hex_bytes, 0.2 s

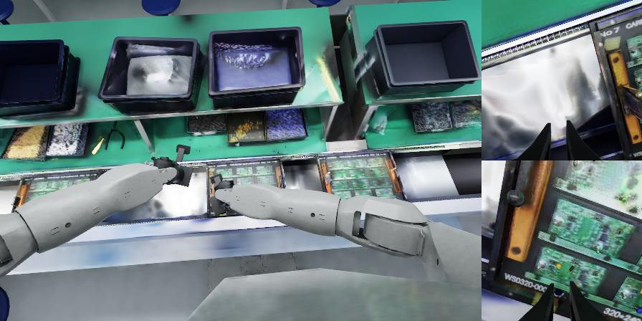R -66 915 192, -11 99 4, 91 8 40, 14. L -216 850 287, 7 97 24, 97 -1 -24, 13. Base. Head -6 68. Camera 944, 0 92 38, 100 0 0

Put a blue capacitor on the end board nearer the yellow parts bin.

80B805806800800800FFF8067FF7FD800800800DB4800800800800800
